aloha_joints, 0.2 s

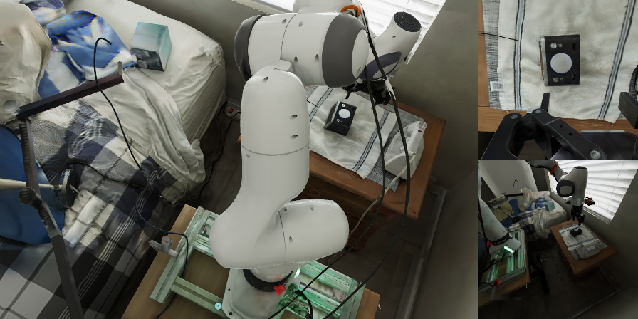R joints 32 35 -41 -117 40 139 147, 589 -81 460, 4 3 -100, -2 -100 -3, 80. Camera -202 -3 1433, 41 17 -89, 40 -92 1
[0.563, 0.614, -0.721, -2.038, 0.704, 2.430, 2.560, 0.92]

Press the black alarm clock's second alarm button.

[0.571, 0.592, -0.730, -2.054, 0.667, 2.413, 2.594, 1.00]
